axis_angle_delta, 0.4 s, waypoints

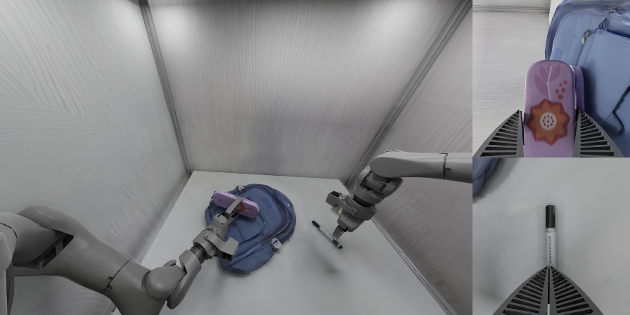R 344 -425 49, -2 -2 -100, 47 -88 0, 0. L 432 15 141, 83 -53 -18, -12 15 -98, 83. Base. Camera 46 26 675, 83 0 -55, -1 -100 0

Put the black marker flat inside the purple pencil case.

right position: -0.4 0.0 -0.2; rotation: -0.13 0.95 -0.27 0.4
left gripper: 7.7
base: 0.0 0.0 0.0
